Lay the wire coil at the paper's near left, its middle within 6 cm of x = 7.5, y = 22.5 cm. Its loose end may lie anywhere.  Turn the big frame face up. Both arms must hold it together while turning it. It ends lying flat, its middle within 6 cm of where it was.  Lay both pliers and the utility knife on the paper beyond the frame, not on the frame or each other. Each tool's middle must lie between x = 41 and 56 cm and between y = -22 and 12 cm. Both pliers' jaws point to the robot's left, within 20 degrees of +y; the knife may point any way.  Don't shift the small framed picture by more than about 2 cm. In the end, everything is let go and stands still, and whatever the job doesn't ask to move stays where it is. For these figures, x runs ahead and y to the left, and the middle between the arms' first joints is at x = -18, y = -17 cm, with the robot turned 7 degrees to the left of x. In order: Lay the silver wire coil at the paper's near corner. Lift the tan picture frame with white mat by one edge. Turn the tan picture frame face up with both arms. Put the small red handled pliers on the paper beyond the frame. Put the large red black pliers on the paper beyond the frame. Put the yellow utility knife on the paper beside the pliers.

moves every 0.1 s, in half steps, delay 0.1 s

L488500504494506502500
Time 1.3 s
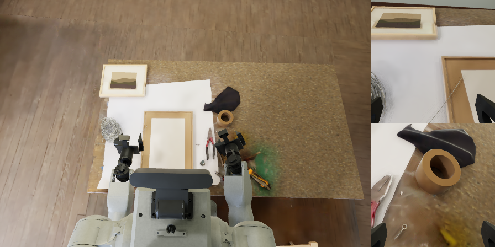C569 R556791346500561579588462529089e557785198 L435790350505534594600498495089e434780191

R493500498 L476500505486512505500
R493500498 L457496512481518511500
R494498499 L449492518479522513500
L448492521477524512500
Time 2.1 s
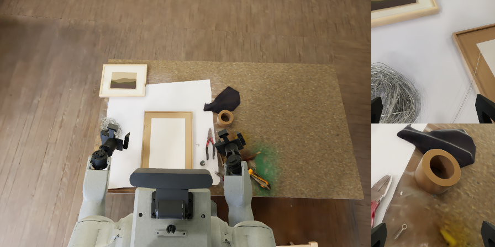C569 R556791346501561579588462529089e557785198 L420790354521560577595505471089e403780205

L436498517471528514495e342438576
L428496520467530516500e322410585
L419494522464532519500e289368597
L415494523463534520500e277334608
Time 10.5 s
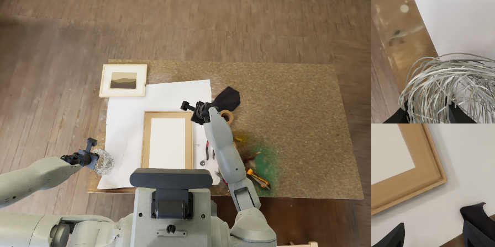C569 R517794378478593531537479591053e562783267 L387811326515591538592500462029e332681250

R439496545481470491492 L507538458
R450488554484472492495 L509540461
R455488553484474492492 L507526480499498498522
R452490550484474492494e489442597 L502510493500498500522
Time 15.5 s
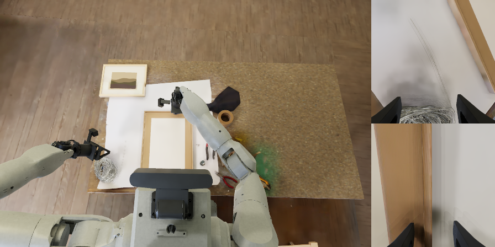C569 R489817392482598502502498600036e558765300 L404798331560578518574454451053e333679253

R499506496
R499506496
R500506497
R500506497
R502506496
R500506497
R500504497
R500504497
R500504497
R500504497
R500504497
R500504497
R500504497
R500504497500500500464
R500504497500500500464
R499504498500500500478
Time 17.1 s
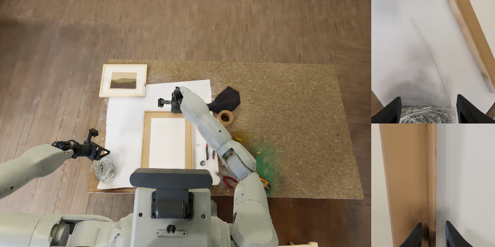C569 R489817391482598500502500600014e558765300 L404798330560578518574454451053e333679253

R499502498502500499494
R500500500502500499494
R500500500502500499494
R497494500 L511498512497502492500
R497490500504500499494 L519496519495504486500
R497492500 L516500518498502487500
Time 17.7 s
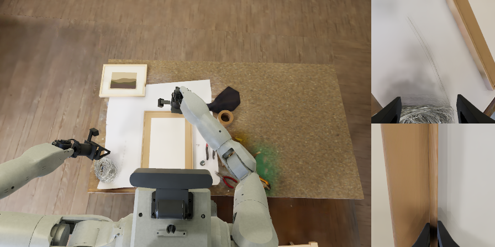C569 R489817391482598501502499600007e558765300 L405797332562577516572452450053e333683252

R497478500507500500494 L512508503496502491500
R497478500 L512506503496502491500
R497482502 L517498517497500485500
R498468507507500502494 L531494532492504476500
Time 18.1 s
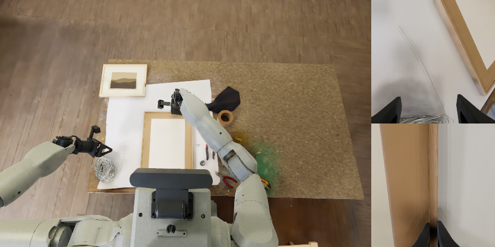C569 R489817390483598503503498600007e559766299 L407798333567573511567446449053e333699244

R495444506514500502494 L545486551491508467500e542656489
R495424506520498500494 L558478569490512460500e551658519
R494418502523498501494 L569474581487514452500e560660548
R497412502524498502494 L578470594487518445500e570662572
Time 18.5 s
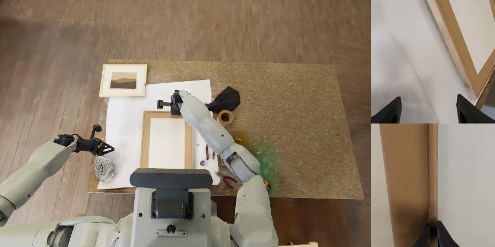C569 R489810389483598510503490599007e563767297 L410798335575566506560437451053e336715240

R496412498524498502494 L590466603484520437505e582664596
R496416495523500501494 L602466609480524433505e591664617
R497414492523500501494e516504488 L611462617478528427500e603660638
R497438500516500501494e502508489 L601462607483524436500e590632633
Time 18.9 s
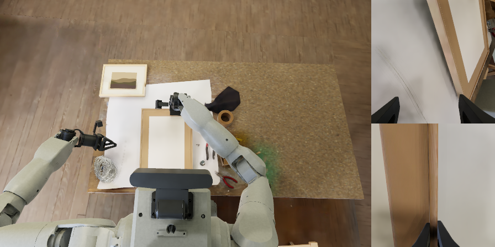C569 R488797386484596523503477597007e568767295 L414798340583556501549427452057e340726243

R497444500517500503494 L606458611482526434500e596624645
R497458502511500502494 L595460599485524442500e582598633
R495460504508498501494 L584460592488522449500e573576623
R497456502511498502494e494506495 L583460590487522452500e575568626
